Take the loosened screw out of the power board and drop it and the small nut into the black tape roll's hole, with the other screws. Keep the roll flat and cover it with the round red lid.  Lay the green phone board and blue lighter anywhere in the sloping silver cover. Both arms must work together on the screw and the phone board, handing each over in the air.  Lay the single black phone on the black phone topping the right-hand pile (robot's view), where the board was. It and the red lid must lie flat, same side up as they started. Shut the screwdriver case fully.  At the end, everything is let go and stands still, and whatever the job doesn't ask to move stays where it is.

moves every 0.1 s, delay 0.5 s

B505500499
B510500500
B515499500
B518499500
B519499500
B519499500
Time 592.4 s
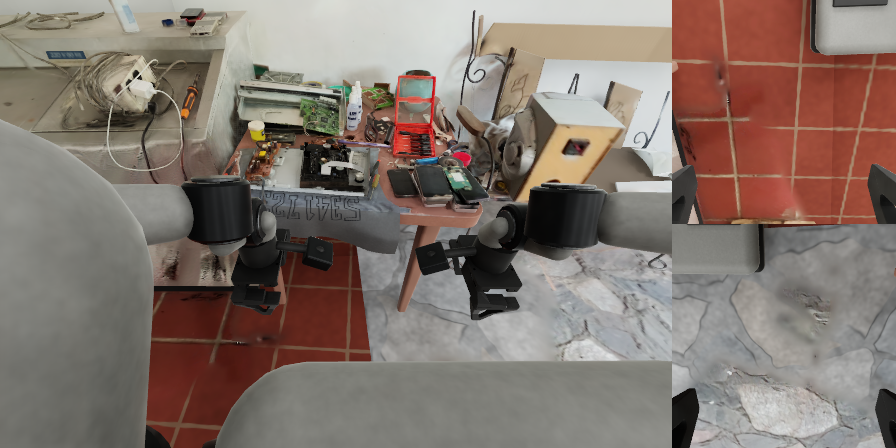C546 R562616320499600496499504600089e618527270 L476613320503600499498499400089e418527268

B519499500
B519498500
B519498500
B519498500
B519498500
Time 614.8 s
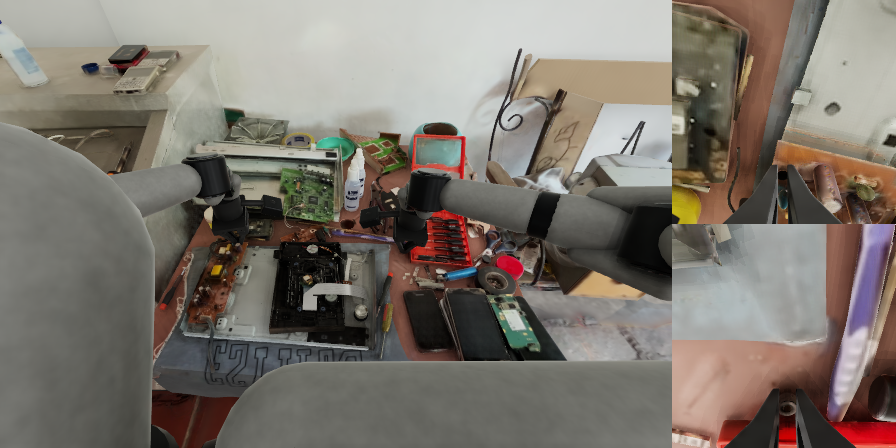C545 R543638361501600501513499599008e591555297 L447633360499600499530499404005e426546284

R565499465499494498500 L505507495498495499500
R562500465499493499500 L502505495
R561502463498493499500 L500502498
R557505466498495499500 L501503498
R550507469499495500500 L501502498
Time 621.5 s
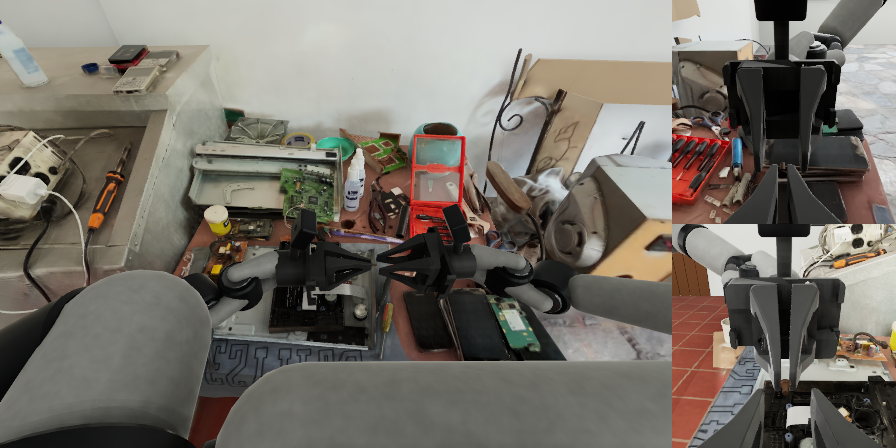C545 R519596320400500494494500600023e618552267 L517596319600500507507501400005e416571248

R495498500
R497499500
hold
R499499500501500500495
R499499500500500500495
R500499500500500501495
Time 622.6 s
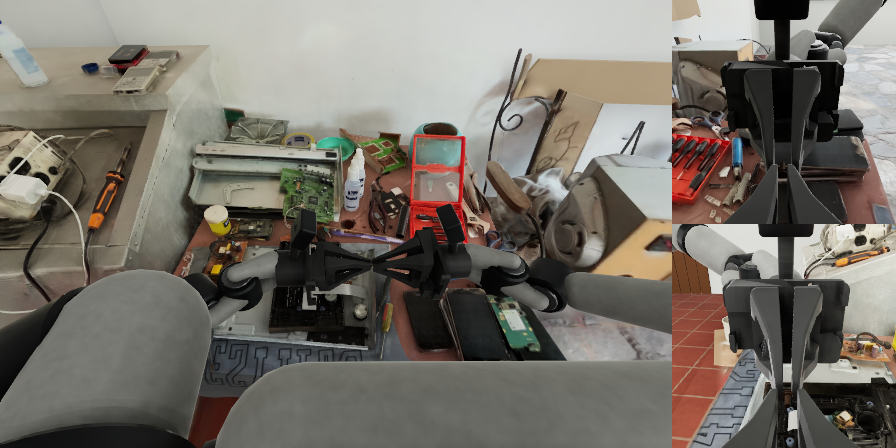C545 R517596319400501493493500600009e618552268 L517596319600500507507501400005e416571248

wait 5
L500500500500500500514
L500500500500500500511
L500500500500500500507
hold
hold
hold
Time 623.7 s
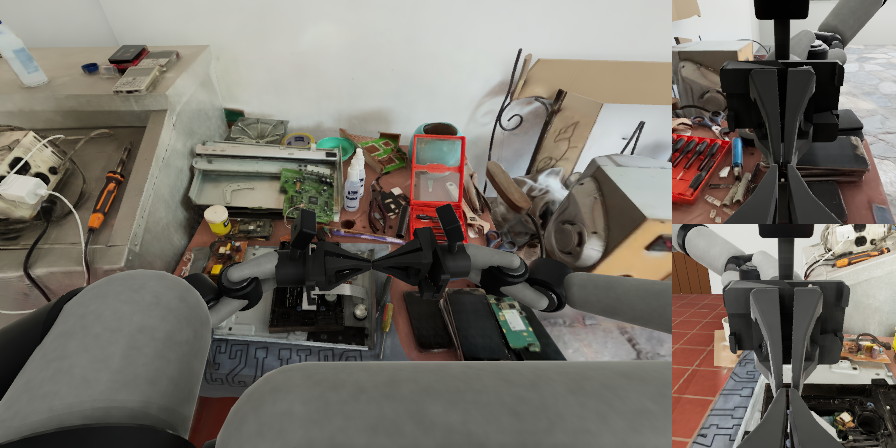C545 R517596319400501493493500600001e618552268 L517596319600500507507501400006e416571248

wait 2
R511500501 L493495499500500500519
R522500501 L485491499500500500519
R539508506505497488500 L480489499501500501532
R549514511509494477500 L480488497500501500523
R554517515514491469500 L482488496500501500530e490460510
R554518516515489466500 L484490496500501501519e492460510
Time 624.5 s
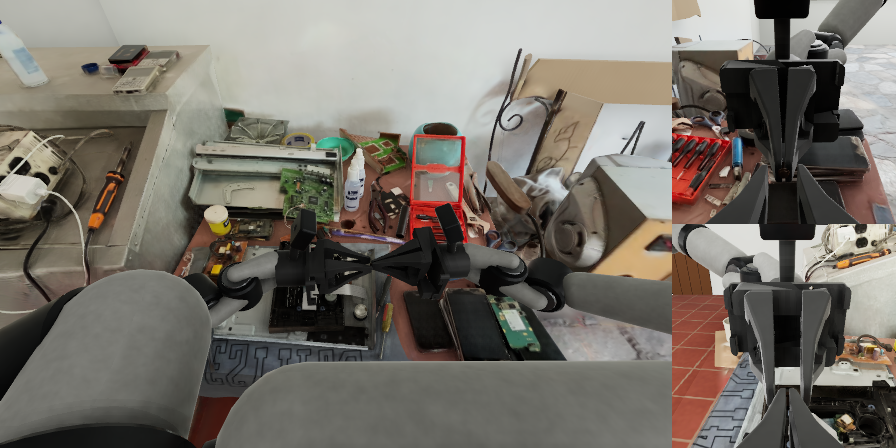C545 R517596319400500493493500600001e618551268 L516596319600500507507500400019e415570248

R554520516514488464500 L490493499501500502510
R554518516515488464500 L496498502
R554517517515488465500 L500500500
R554517517514489466500
R555517517514489465500
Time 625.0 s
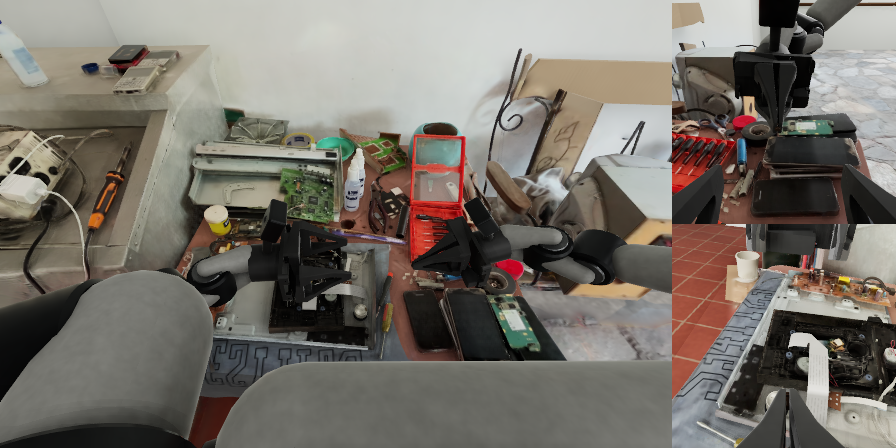C545 R537601323406532484481491598002e620540265 L507590318600499507507500400065e410556250

R555516517515489465500
R551516516515488466500
R545517514514488466500
R533527510509492477500
R520536504505495488500 Le501495504
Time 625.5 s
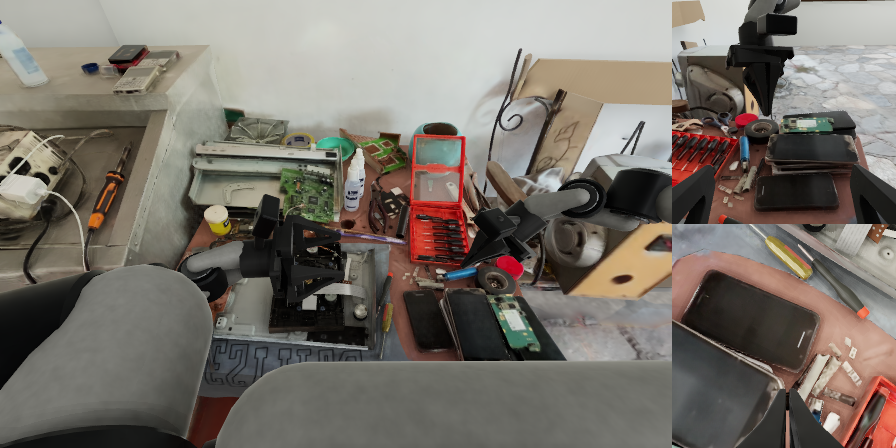C545 R563612330447583483453488587002e620530265 L505589318600500507507501400070e409551252

R510536502502498495500 Le501494504
R503532497 L499497502
R499516500 L500497502
R500506500
R502502500 L500501498
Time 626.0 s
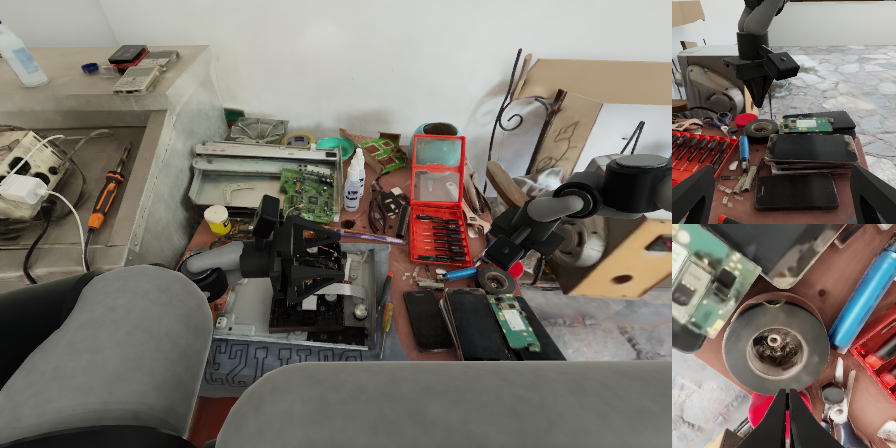C545 R586620338496600499436498576002e620528265 L505589318600500507507501400070e409551252

R502502500
R502502501
R502502500
R502502500
R501501499
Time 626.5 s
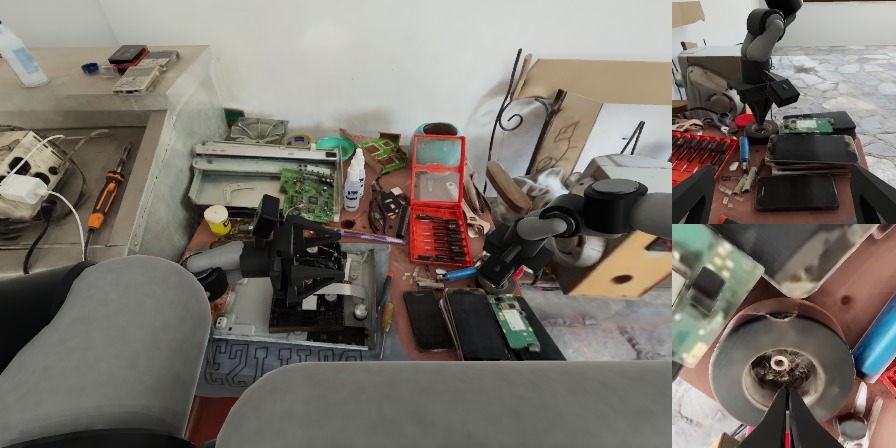C545 R588631338500600500434500575002e620534267 L505589318600500507507501400070e410550252

hold
hold
hold
R500500500500500500515
R500500500500500500515
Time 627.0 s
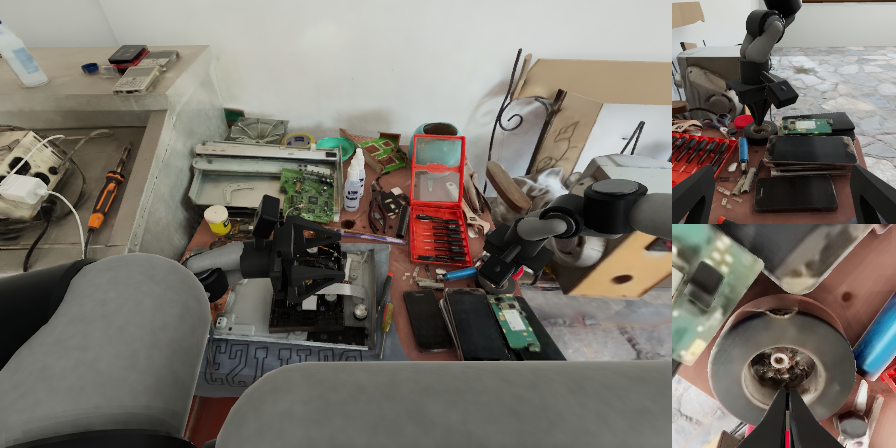C545 R588631338500600500434500575002e620534267 L505589318600500507507501400070e410549253

R500500500500500500510
hold
hold
hold
R501492501500500500512
R502484502500500500512
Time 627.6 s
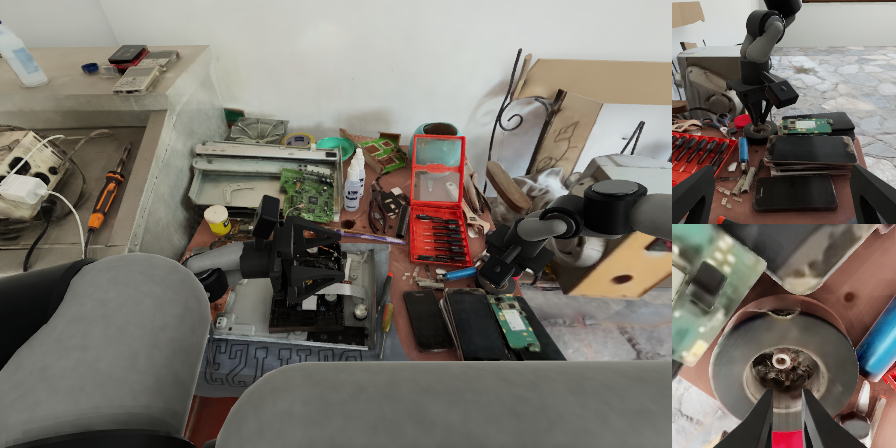C545 R588631338500600500434500575014e620534267 L505589318600500507507501400070e410549253

R509483509500499500526
R515484516500498501520
R524492522500499500529
R525496524500499500519
R516499519500499501519
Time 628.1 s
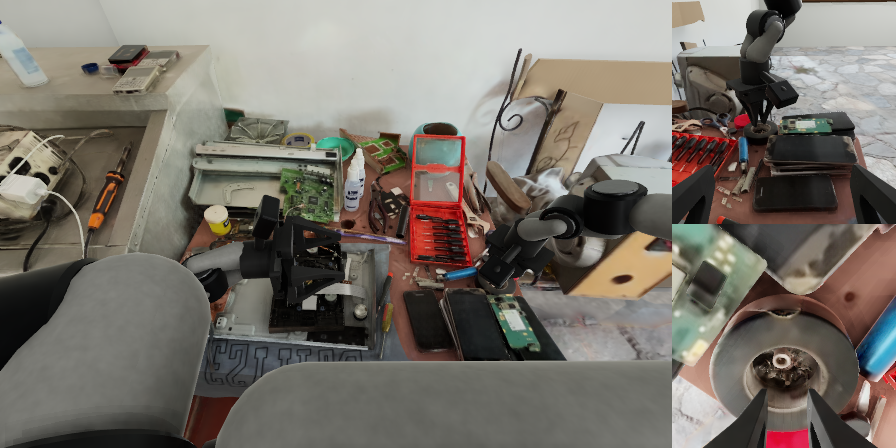C545 R588631338500600500434500575019e620534267 L505589318600500507507501400070e410549253

R512499515501499501510
R505501506500499500506
R501499503
R498498502
R499497502
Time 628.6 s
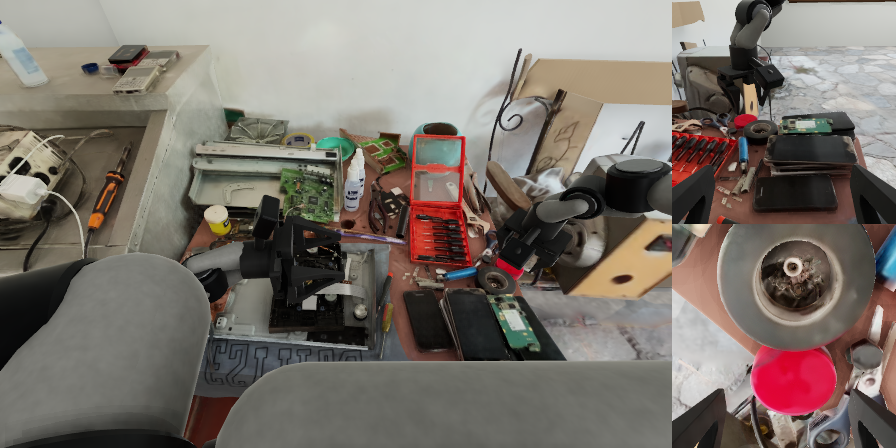C545 R598627345501600500433501574061e619534269 L505589318600500507507501400070e410549253

R499498502
R499498501
R499498502
R500498501
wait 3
R499509500
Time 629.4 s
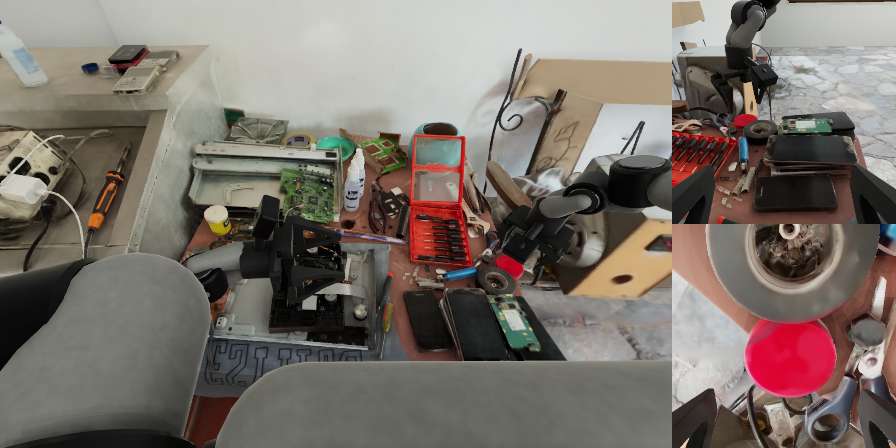C545 R601627348500600500433500574071e618536271 L505589318600500507507501400070e410549253

R497519499
R496523499
R498522498
R500516499
R500513500
R500507501
R500503501
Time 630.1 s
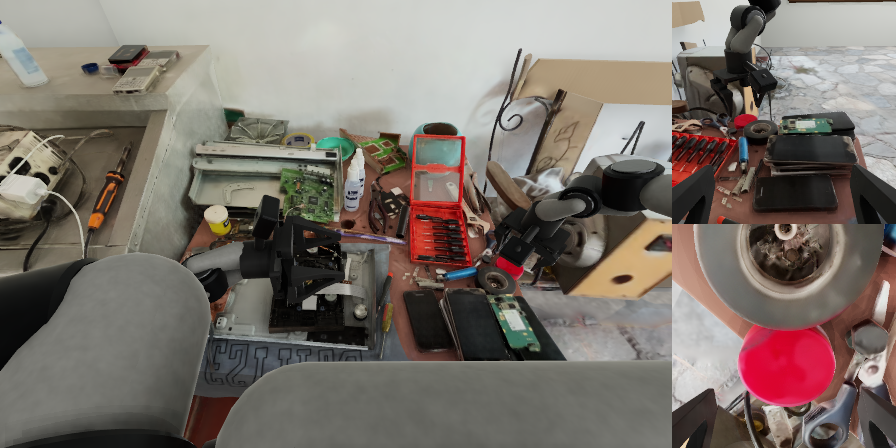C545 R600631348501600500432500573071e618538272 L505589318600500507507501400070e410549253

R500501501500500501478
R501501501500500500478
R500500500500500500488
R499500499500500500494
R499500499500500500494
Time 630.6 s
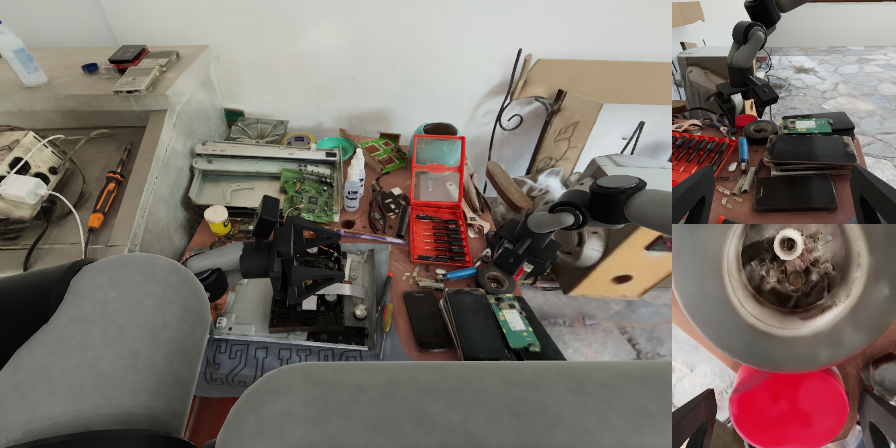C545 R600637348501600500432501573071e617542273 L505589318600500507507501400070e410549253

R499500500500500500494
R499500500500500500504
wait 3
R500492500
R500484500
R500477500
R501473500
R496480495500491500500
R491487491499481500500
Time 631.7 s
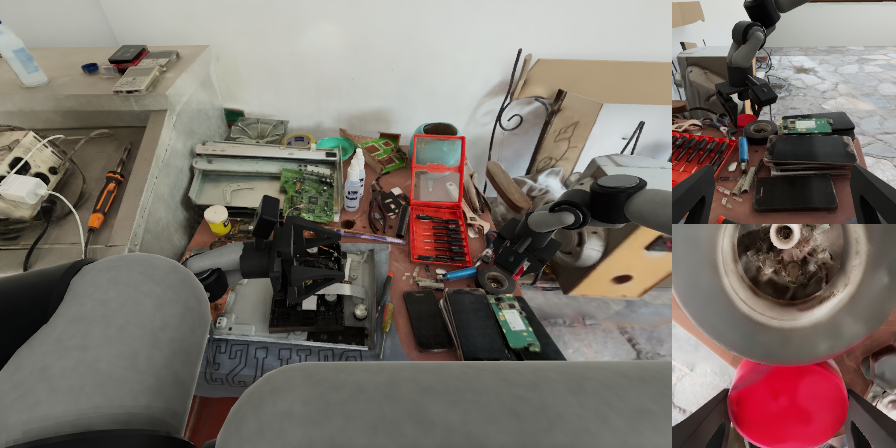C545 R600637348501600500432500574055e617542273 L505589318600500507507501400070e410549253

R486495486499471500500
R483497485500466500500
R481497485500465501500
R479498486500464501500
R481498489501466500500
